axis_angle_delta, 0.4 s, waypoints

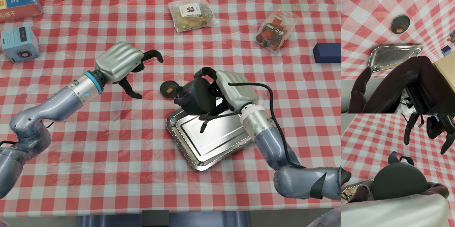R 397 -104 133, 8 75 -65, 98 8 20, 91, tips 2 78 136, -9 158 143, -16 91 88, -32 91 75, -50 89 66. L 456 23 135, -14 -71 -69, 74 -54 40, 93, tips 14 73 134, 26 152 140, 27 87 81, 43 82 71, 59 85 60. Camera 3 -11 862, 44 -2 -90, -3 -100 1

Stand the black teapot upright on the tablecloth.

right position: 1.3 3.8 2.5; rotation: 0.98 -0.18 -0.05 17.2; gripper: 4.8; thumb: 0.0 0.0 0.0; index: 0.0 0.0 0.0
left position: -1.4 1.8 2.9; rotation: -0.91 0.29 0.29 16.7; gripper: 9.9; thumb: 0.0 0.1 0.0; index: 0.0 -0.1 0.0
